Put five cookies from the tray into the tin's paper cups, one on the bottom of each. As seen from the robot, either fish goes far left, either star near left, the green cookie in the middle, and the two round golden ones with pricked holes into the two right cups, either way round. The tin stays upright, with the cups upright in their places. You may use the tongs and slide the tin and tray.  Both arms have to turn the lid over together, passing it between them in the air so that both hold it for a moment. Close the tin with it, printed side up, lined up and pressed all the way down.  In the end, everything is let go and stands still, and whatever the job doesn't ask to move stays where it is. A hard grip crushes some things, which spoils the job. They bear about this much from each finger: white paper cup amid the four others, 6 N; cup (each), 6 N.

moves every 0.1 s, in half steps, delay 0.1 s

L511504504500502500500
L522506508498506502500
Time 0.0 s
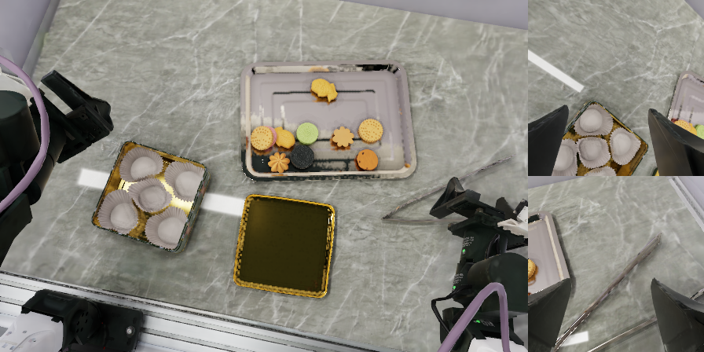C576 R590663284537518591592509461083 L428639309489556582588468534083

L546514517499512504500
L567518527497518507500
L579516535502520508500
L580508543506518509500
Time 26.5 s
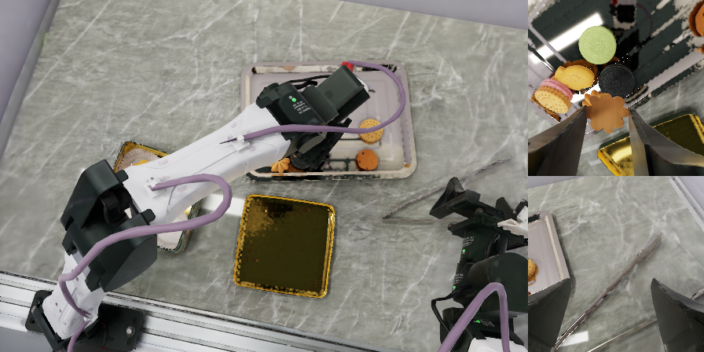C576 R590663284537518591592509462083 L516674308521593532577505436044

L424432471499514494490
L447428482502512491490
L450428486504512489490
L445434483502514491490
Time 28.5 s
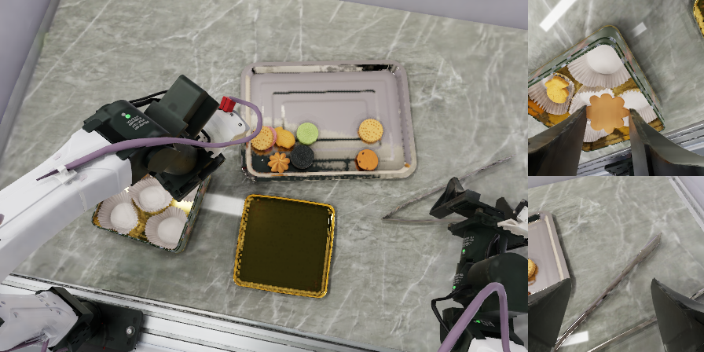C576 R590663284537518591592509462083 L461668290510598515564505423044

L415472454491516504490
L431470461492512502490
L433472461494514501490
L430478459492516502490
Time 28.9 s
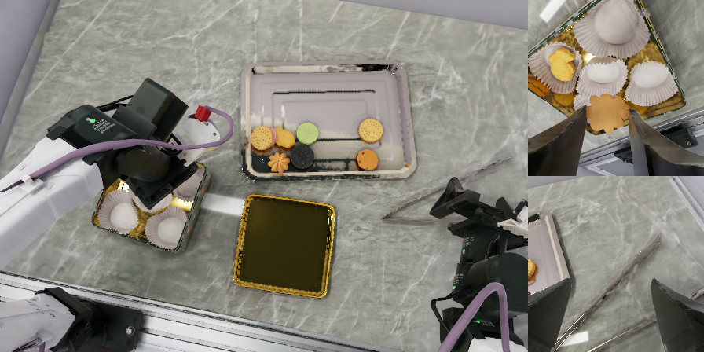C576 R590663284537518591592509462083 L451667287507599511562504422044

L419484454490516502490
L437480462494514499490
L452488465494514499490
L463494469496514499490
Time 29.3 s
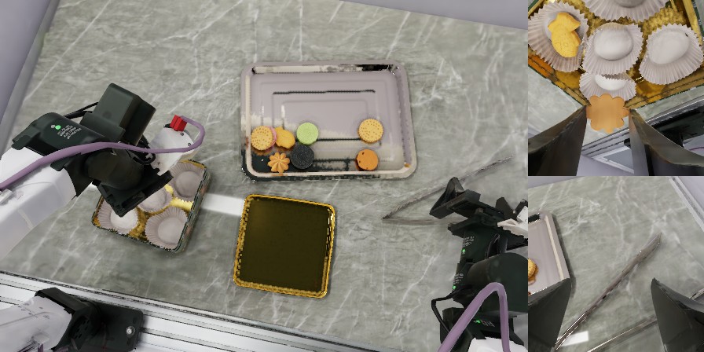C576 R590663284537518591592509462083 L440668283504600508559504419044

L463502471494512499490
L466498474495510497490
L476496483499508496490
L485496487501508496490
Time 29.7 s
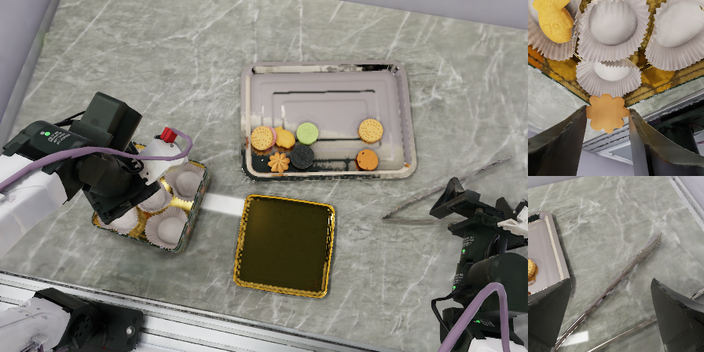C576 R590663284537518591592509462083 L434671280501600503556502417044

L491496488503506493490
L494496491503506493490
L495496495505504493490
L495496497505504493490
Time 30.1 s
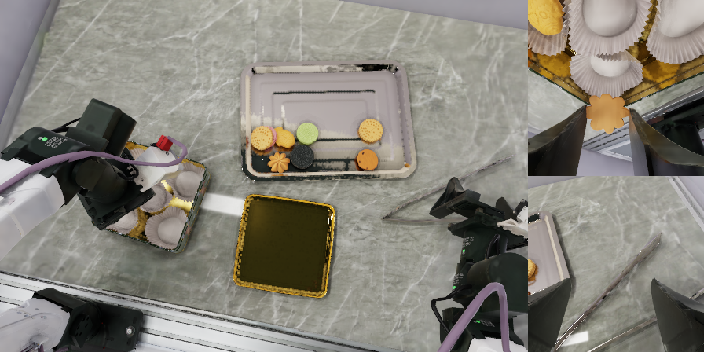C576 R590663284537518591592509462083 L431673277500600501554500416044

L497492496505504493490
L500488498505504493490
L504482499507504492490
L506482499507502492490
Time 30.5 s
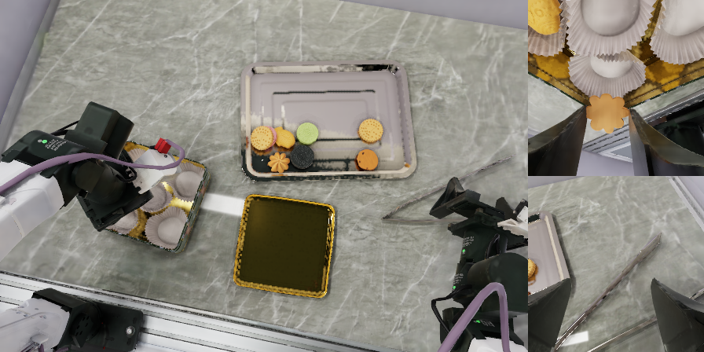C576 R590663284537518591592509462083 L430675277500600500554500416044

L506482499505502493490
L505482497505502493490
L505482497503502493490
L504488497
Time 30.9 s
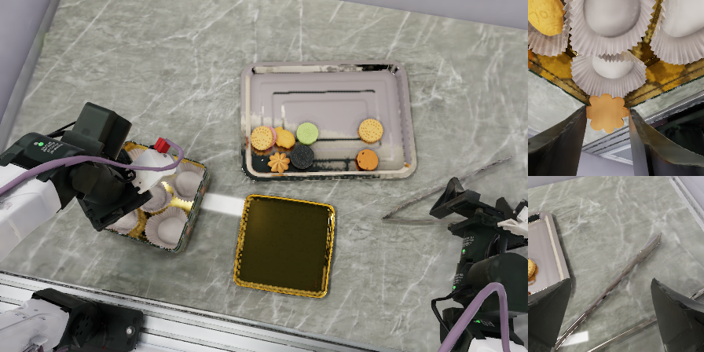C576 R590663284537518591592509462083 L430674278502600503553502415044

L502494500
L502496498
hold
hold
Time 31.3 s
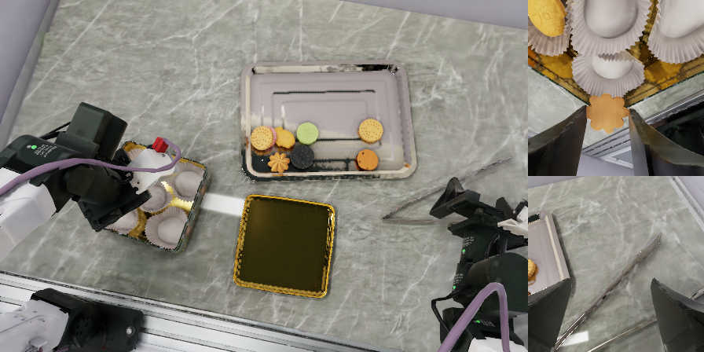C576 R590663284537518591592509462083 L431673278504600504553501415044

hold
L501498504
L501498506
L501498506
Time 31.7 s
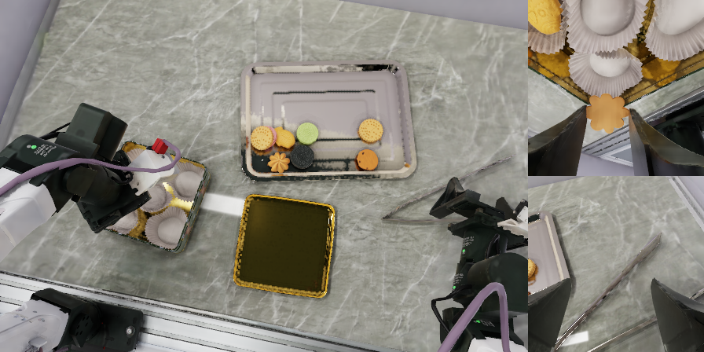C576 R590663284537518591592509462083 L431673277504600503553500415044

L501498504
hold
hold
hold
